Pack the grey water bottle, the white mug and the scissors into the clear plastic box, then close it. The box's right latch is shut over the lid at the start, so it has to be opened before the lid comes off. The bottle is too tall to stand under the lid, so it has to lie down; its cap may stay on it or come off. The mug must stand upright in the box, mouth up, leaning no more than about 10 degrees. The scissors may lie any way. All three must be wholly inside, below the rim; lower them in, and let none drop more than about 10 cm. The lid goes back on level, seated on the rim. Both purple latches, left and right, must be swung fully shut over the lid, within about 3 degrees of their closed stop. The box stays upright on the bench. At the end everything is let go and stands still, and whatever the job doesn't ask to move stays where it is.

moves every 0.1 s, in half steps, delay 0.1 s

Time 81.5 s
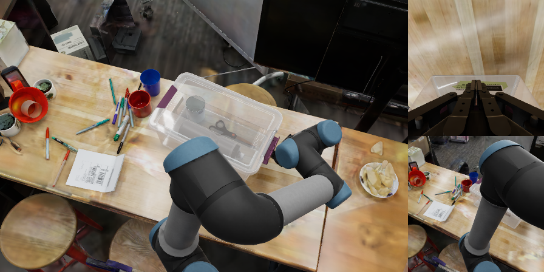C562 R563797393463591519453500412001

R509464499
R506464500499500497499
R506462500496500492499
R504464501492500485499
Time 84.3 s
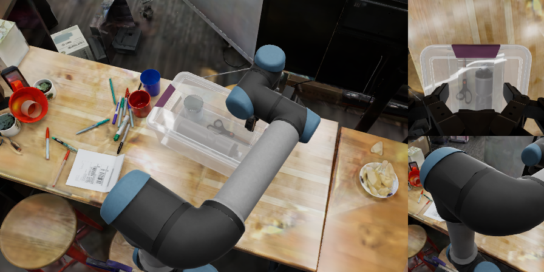C562 R543754403500600500453500412082

hold
hold
hold
hold
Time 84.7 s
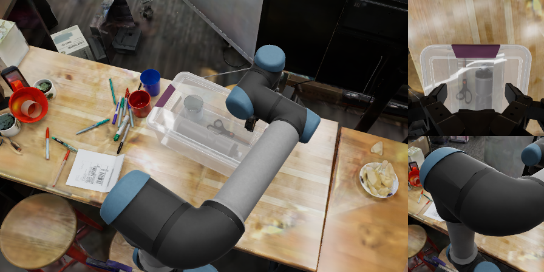C562 R543754403500600500453500412085

hold
hold
hold
hold
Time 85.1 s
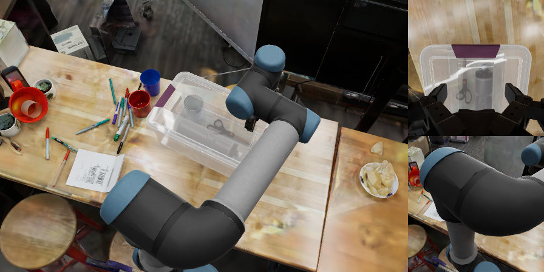C562 R543754403500600500453500412085

hold
hold
hold
hold
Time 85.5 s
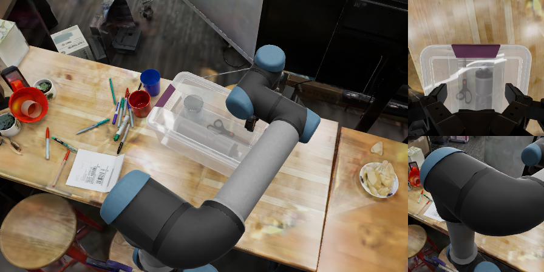C562 R543754403500600500453500412085

done
